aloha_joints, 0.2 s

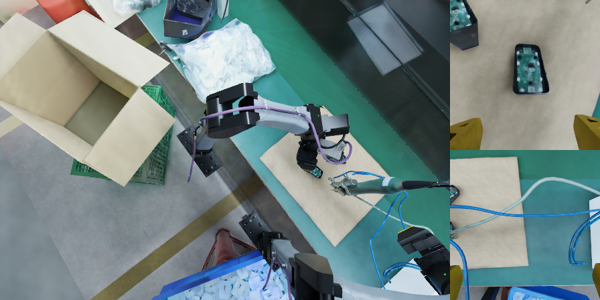R joints -40 91 111 -87 -17 -36, 279 -378 318, 47 -1 -88, 0 -100 1, 93. L joints -34 106 75 -38 24 21, 307 -73 97, 5 -52 -86, -86 -45 22, 64. Camera -19 10 857, 12 16 -98, 80 -59 0
[-0.586, 1.852, 1.309, -0.669, 0.415, 0.371, 0.69, -0.692, 1.581, 1.929, -1.520, -0.294, -0.626, 1.00]

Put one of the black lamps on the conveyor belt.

[-0.591, 1.855, 1.309, -0.670, 0.426, 0.373, 0.68, -0.692, 1.581, 1.929, -1.520, -0.294, -0.626, 1.00]
